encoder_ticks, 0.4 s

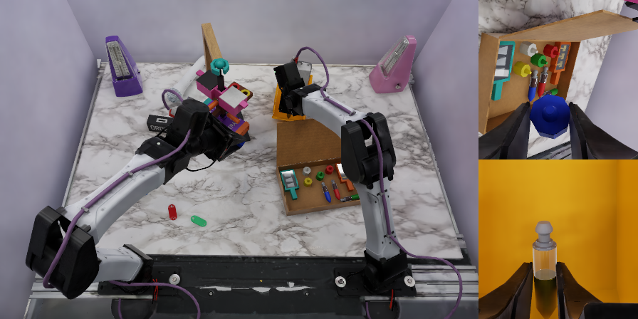R joints 24 133 107 -25 25 27, 541 -119 40, 68 -15 -72, -21 -98 1, 13. L joints -32 73 56 -17 7 -76, 300 55 205, 63 -53 -57, 32 -49 81, 23. Camera -175 60 936, 50 -1 -87, 0 -100 1
2324,3565,3263,1766,2334,2356,13,1683,2876,2680,1858,2126,1178,23

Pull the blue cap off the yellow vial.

2324,3565,3263,1766,2334,2356,30,1683,2876,2680,1858,2126,1178,10
